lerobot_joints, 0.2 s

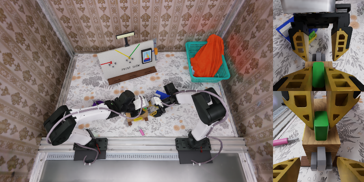R joints 22 98 39 -13 -64 -70, 195 -54 65, -25 88 -42, 96 27 -1, 51. L joints -55 80 38 0 17 15, 188 -16 108, 20 -74 -64, -96 -27 0, 14. Camera -165 4 949, 49 2 -87, 0 -100 -3
{"right_j1.pos": 22.2, "right_j2.pos": 98.3, "right_j3.pos": 39.1, "right_j4.pos": -13.0, "right_j5.pos": -64.3, "right_j6.pos": -70.2, "right_grip.pos": 55, "left_j1.pos": -54.9, "left_j2.pos": 79.6, "left_j3.pos": 37.9, "left_j4.pos": -0.1, "left_j5.pos": 16.7, "left_j6.pos": 15.4, "left_grip.pos": 15}

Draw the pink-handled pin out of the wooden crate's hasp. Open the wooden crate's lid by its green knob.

{"right_j1.pos": 22.2, "right_j2.pos": 98.9, "right_j3.pos": 39.4, "right_j4.pos": -12.7, "right_j5.pos": -64.0, "right_j6.pos": -70.0, "right_grip.pos": 56, "left_j1.pos": -54.9, "left_j2.pos": 79.6, "left_j3.pos": 37.9, "left_j4.pos": -0.1, "left_j5.pos": 16.7, "left_j6.pos": 15.4, "left_grip.pos": 4}
